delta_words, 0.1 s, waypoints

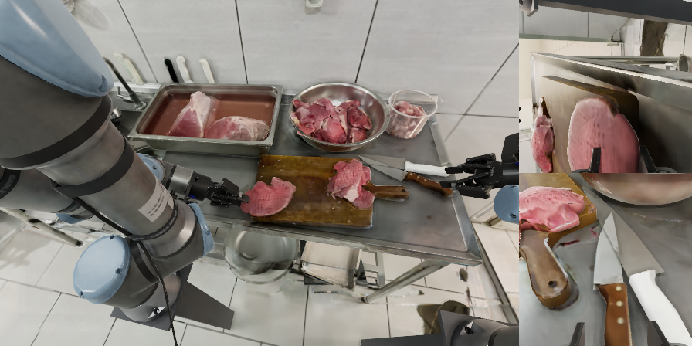R 468 592 380, -60 67 44, 59 0 81, 52. L -110 624 353, 86 50 -11, -49 87 6, 32. Camera 919, -8 81 59, 100 10 0

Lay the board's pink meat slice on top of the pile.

R right 0 tipaway 0 open 1 L right 9 down 2 near 1 tipright 1 open 1
